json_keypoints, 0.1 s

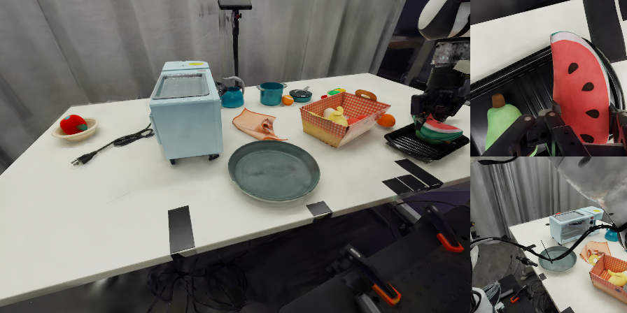R 369 -334 87, -23 14 -96, 40 92 4, 44. Camera 133 389 387, 73 -30 -62, -40 -92 -3
{"arm": {"points": [396.6, -351.0, 202.3, 356.6, -363.8, 85.4, 382.1, -304.9, 87.8]}}

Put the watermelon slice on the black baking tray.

{"arm": {"points": [404.3, -362.1, 204.7, 373.3, -352.2, 88.6, 382.6, -329.8, 90.6]}}
